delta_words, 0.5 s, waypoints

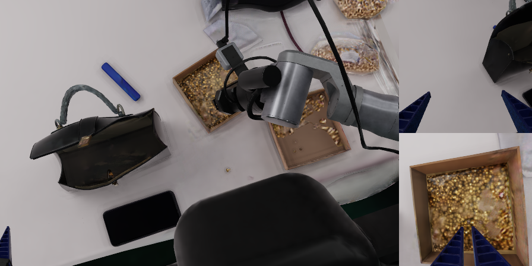R 59 1061 260, -37 90 23, 83 20 52, 14. L -401 898 -29, 8 59 81, 100 -2 -9, 103. Camera 1096, 0 99 16, 100 0 0

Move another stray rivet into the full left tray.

R left 1 up 37 away 1 tipaway 0 close 1
